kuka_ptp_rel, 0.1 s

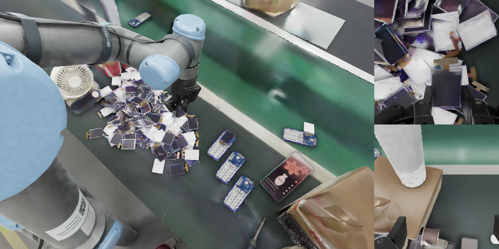R joints -71 -53 -112 -77 81 15, 367 -390 432, 48 -1 -88, 2 -100 2, 88. L joints -78 -100 -119 -60 92 -66, 451 296 68, -16 -1 -99, 96 -23 -16, 33. Camera 145 3 749, 36 31 -88, 65 -76 0

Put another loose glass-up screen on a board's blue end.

L: PTP_REL {A1 -3.53, A2 -0.17, A3 0.04, A4 1.19, A5 0.26, A6 5.18}
L: GRIP(0.0)
